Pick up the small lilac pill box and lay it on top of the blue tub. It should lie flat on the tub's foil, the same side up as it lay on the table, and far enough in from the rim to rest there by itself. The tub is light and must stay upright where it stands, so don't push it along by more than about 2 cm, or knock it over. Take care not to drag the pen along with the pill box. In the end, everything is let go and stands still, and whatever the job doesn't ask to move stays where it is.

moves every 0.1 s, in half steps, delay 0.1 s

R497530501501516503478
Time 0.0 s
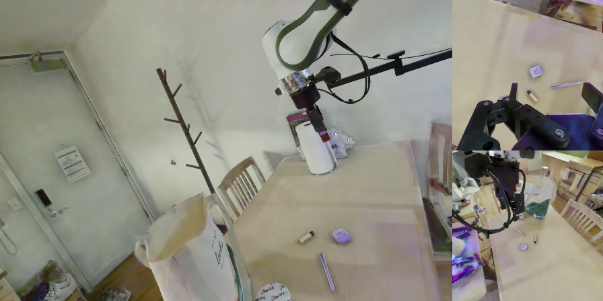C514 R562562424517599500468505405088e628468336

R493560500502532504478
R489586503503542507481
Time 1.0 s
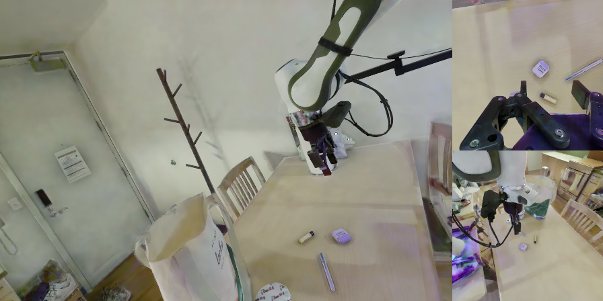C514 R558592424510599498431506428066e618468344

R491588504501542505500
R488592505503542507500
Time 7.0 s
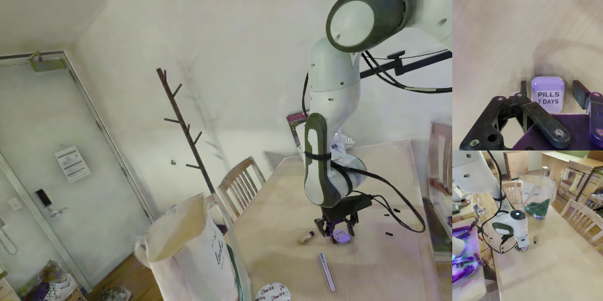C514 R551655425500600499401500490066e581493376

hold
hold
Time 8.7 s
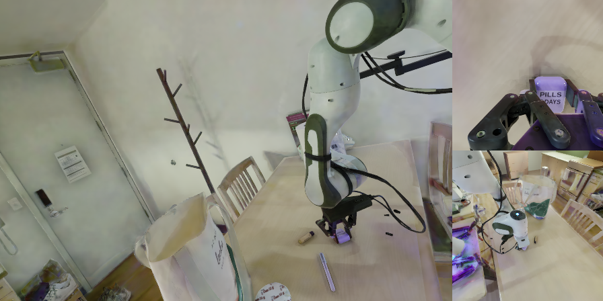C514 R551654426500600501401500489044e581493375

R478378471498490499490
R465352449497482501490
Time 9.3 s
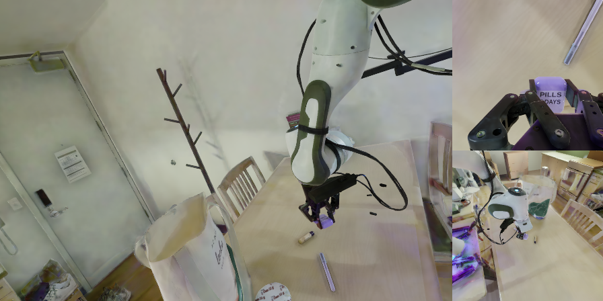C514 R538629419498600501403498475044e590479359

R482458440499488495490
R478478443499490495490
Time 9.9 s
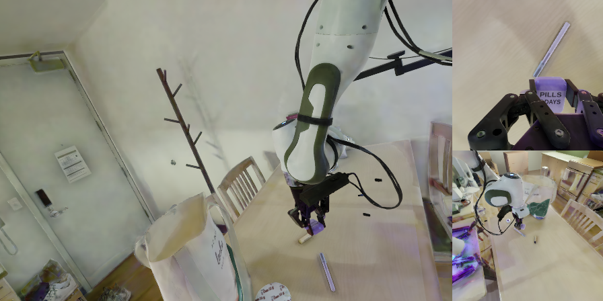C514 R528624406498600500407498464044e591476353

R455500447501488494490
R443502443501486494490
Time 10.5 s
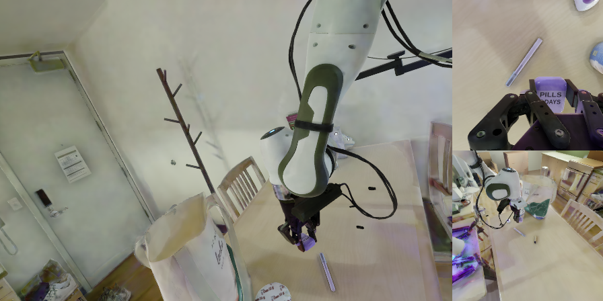C514 R516624394497600500411497454044e588477350

R452514460500490493490
R448516458500488493490
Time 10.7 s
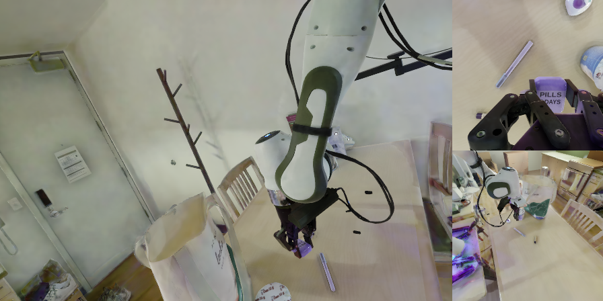C514 R511624389497600500413497450044e586478349

R445516456502488492490
R440516453502486492490
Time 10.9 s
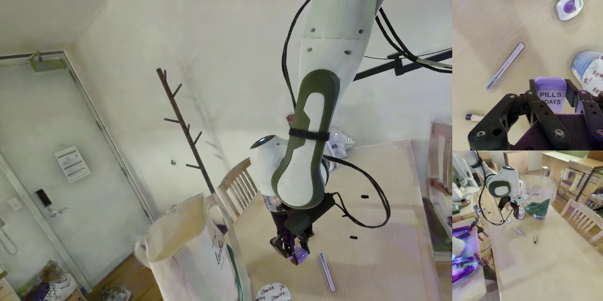C514 R508625386497600499415497447044e584479348

R448514458501488494490
R454514463501490494490
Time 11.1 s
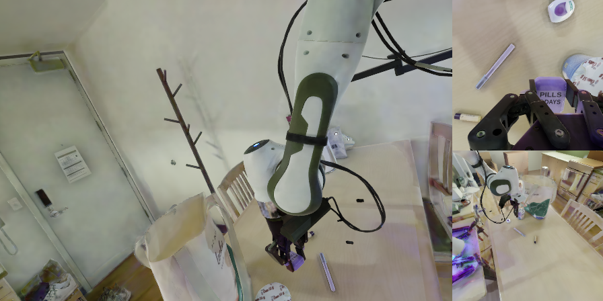C514 R503625381497600499417497444044e582480348

R463514473501492494490
R467512478502494492490
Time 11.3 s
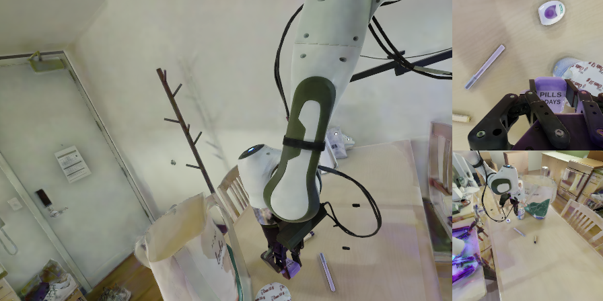C514 R500626379497600499419497442044e580481347

R470512480502494492490
R475510483501496494490
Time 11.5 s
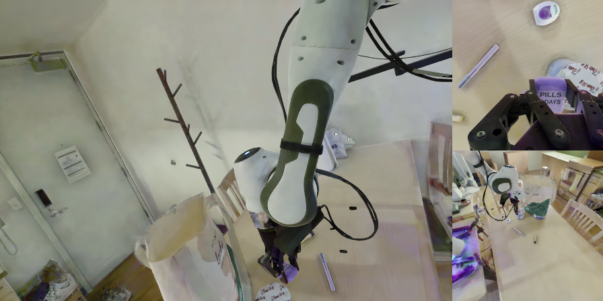C514 R497626377498600499420498440044e579482347

R480510486503498495490
R486510489503498495490
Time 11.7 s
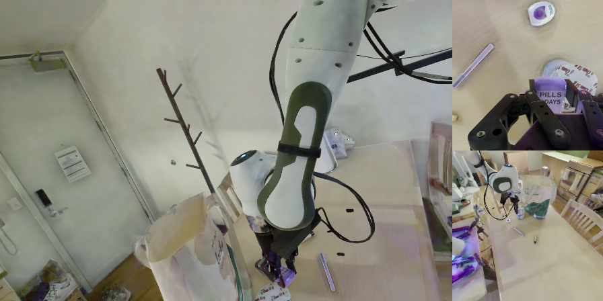C514 R495627375497600499421497439044e578482346

R487508490503498495490
R487508490501498494490
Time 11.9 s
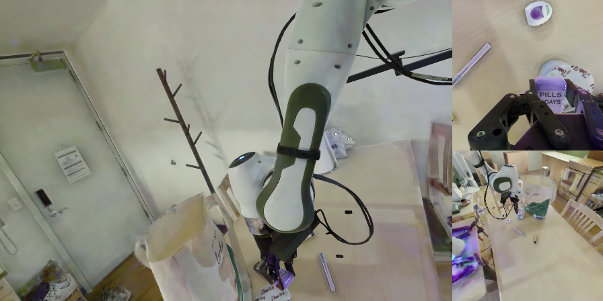C514 R494627374497600499422498438044e577483346

R486508489501498494490
R490508494501500494490
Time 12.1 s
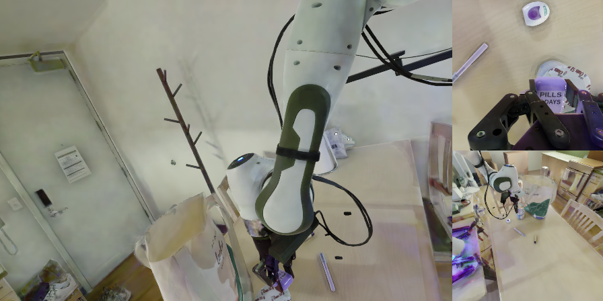C514 R493627373497600499422497437044e577483346

R494508499503500495490
R499508502504500493490
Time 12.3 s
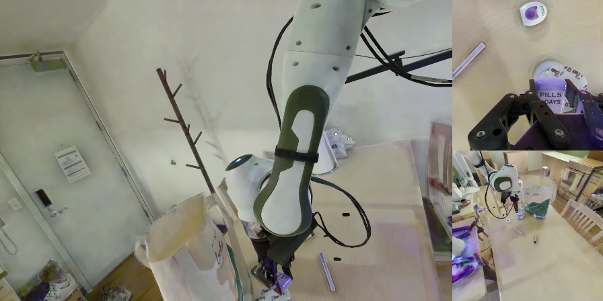C514 R492627373497600499423497437044e576483346

R501506503504502493490
R501506503501502494490
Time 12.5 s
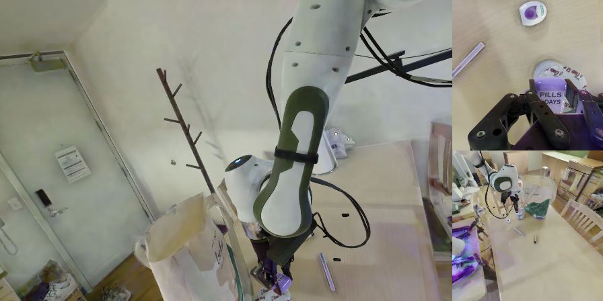C514 R492627373498600499423498437044e576483346

R502504504501502494490
R502504504
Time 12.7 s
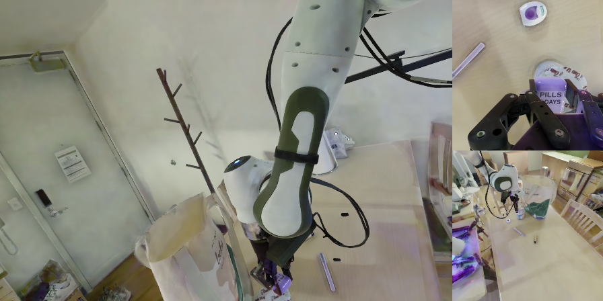C514 R492627373499600500422499437044e576484346

R501504503
hold
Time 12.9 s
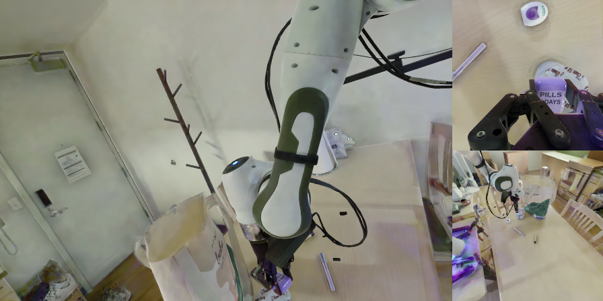C514 R492628373500600500422500437044e575484346

hold
hold
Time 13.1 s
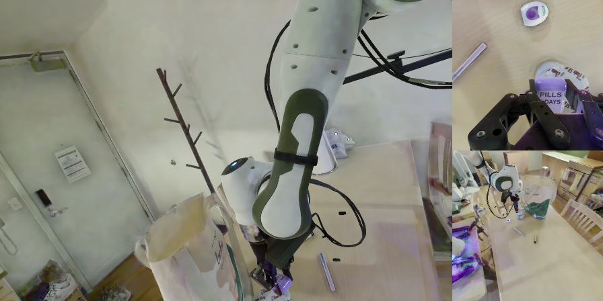C514 R492628373500600500422500437044e575484347

hold
hold
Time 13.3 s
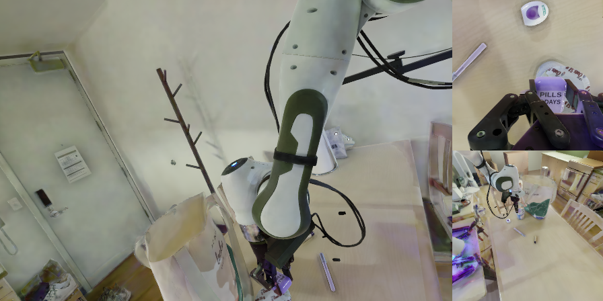C514 R492628373500600500422500437044e575484347

hold
hold
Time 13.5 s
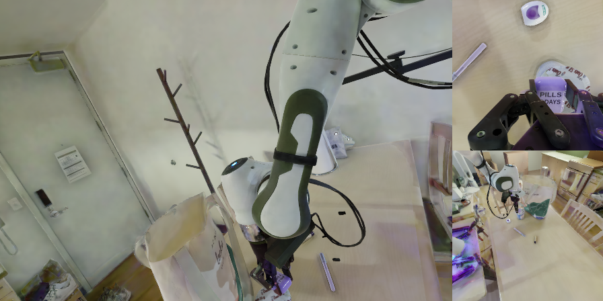C514 R492628373500600500422500437044e575484347

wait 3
R492508498
R484516495
R478522494
R475526495
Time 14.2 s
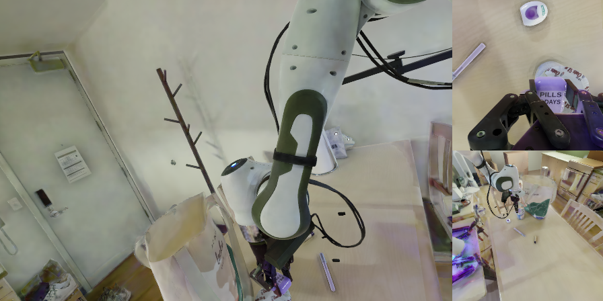C514 R492629373500600500422500437044e574485347

R475526495
R477524496
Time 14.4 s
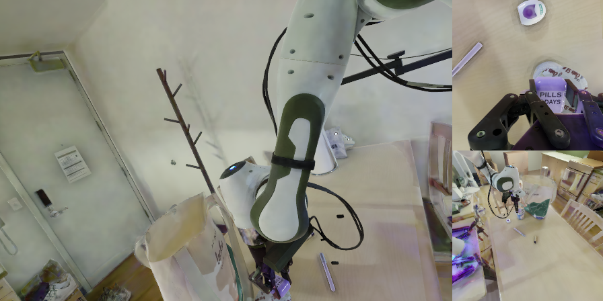C514 R490630372501600500423500437044e573486347

R480518498
R483518497
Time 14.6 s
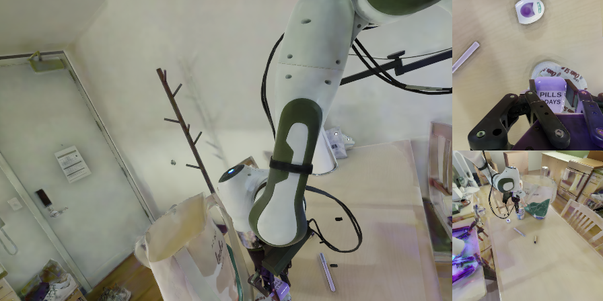C514 R489632372501600499423500437044e572487347

R488520497
R489520498
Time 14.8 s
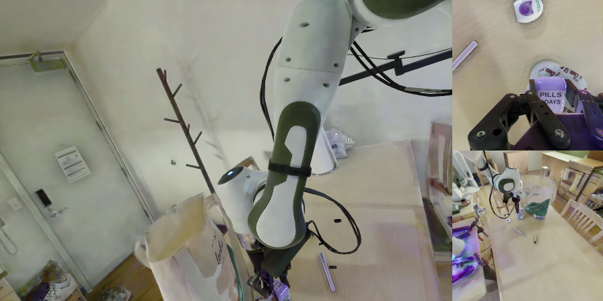C514 R489632372501600499423500437044e571488348

R489516498
R489512498
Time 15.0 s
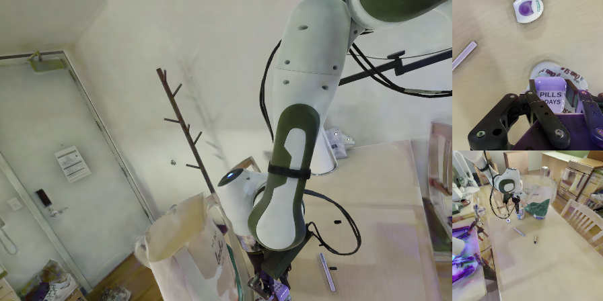C514 R489633372502600499423501437044e570488348

R489508498
R489506498
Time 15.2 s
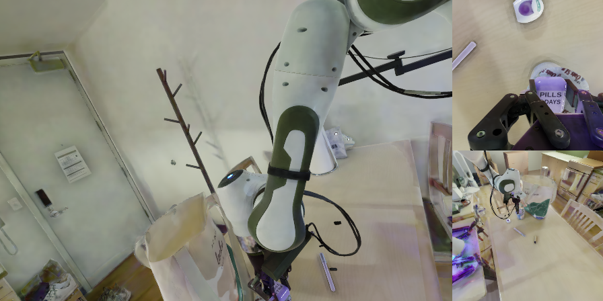C514 R489634372502600499423501437044e570489348

R489504498
R489504498
R492504498
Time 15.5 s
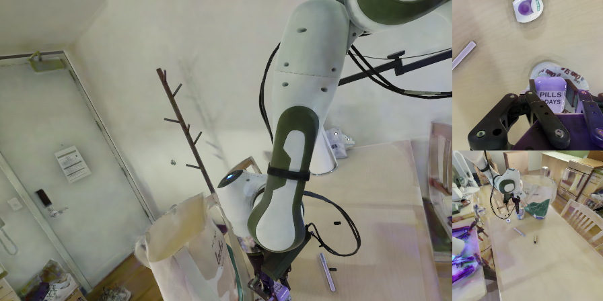C514 R488634372501600499422501437044e570489348

R494506499
R497504501
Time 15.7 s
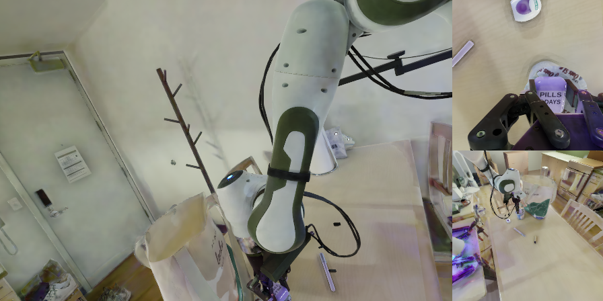C514 R488634371501600500422500437044e569489348

hold
hold
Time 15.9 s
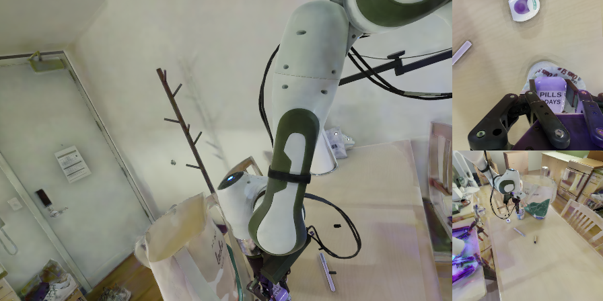C514 R487634371500600500422500437044e569489348

hold
hold
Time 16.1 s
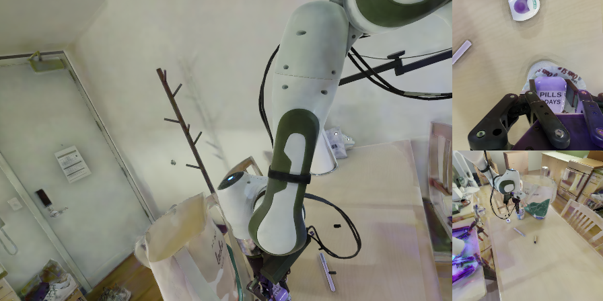C514 R488634372500600500422500437044e569489348

hold
hold
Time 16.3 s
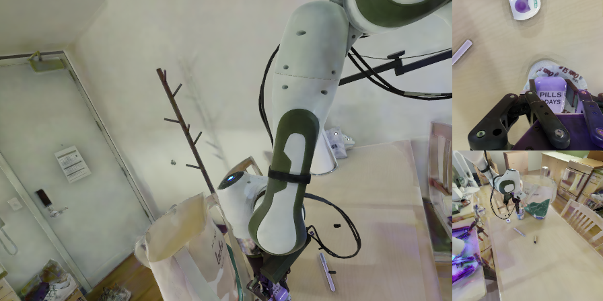C514 R488634372500600500422500437044e569489347

hold
hold
R501498498500500500516
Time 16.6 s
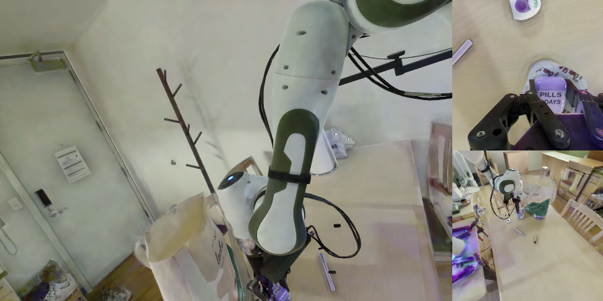C514 R488634372500600500422500437044e569489347

R501498498500500500516
R501496498500500500516
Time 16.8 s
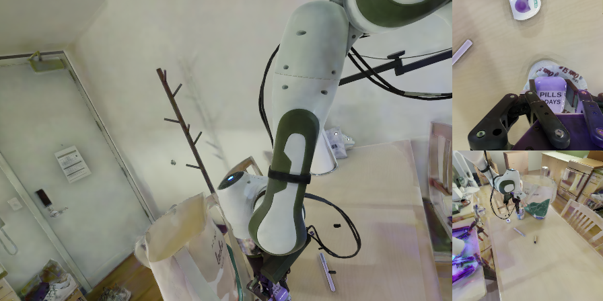C514 R488634372500600500422500437050e569489347

R501494498500500500510
R503476499
